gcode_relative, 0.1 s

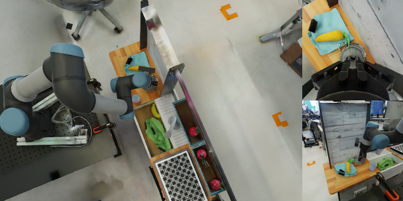R 642 62 58, 18 15 -97, 86 -51 8, 16. Camera 533 -297 1481, 6 17 -98, 94 -33 0

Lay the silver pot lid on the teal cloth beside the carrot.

G91 G1 X-0.4 Y0.0 Z5.6 A0.0 B0.0 C0.0 S0.2
